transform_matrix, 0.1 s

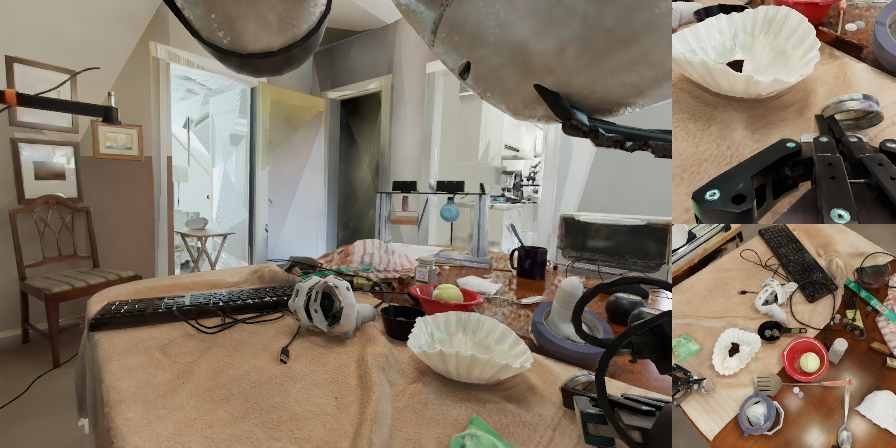R 611 -309 20, 53 79 -31, 82 -57 -2, 3. Camera 168 -378 244, 68 73 -9, 73 -68 2
matrix: 0.193 0.823 0.534 0.611 0.245 -0.568 0.786 -0.309 0.950 -0.021 -0.312 0.020; gripper: 0.003

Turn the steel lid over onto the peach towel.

matrix: 0.179 0.818 0.546 0.616 0.250 -0.575 0.779 -0.313 0.952 -0.003 -0.307 0.016; gripper: 0.000
